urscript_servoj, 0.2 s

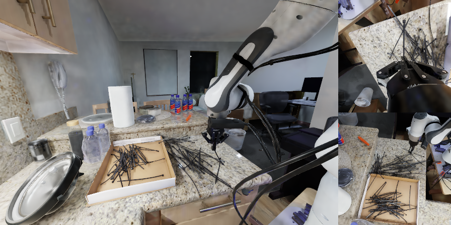R joints -8 -14 7 -159 4 147 25, 385 -11 91, 2 1 -100, 48 88 2, 4. Camera 7 420 416, 87 -43 -25, -45 -89 -3
servoj([-0.1423, -0.2428, 0.1207, -2.7737, 0.0667, 2.5575, 0.4311])
rq_move(243)

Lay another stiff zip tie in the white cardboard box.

servoj([-0.1389, -0.2417, 0.1211, -2.7565, 0.0712, 2.5220, 0.4292])
rq_move(255)
